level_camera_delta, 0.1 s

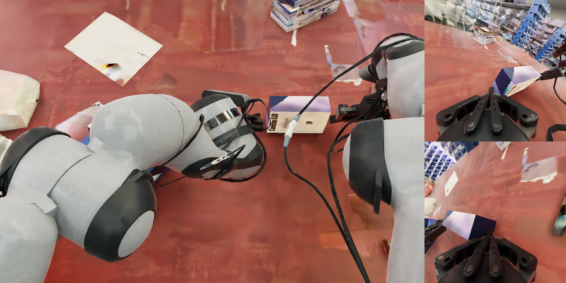R 329 905 713, -54 77 34, 84 50 21, 0. L 119 906 719, 59 50 63, 80 -36 -48, 0. Camera 953, 0 82 58, 100 0 0

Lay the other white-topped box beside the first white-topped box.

R473500512503499504500 L536500505503500500499
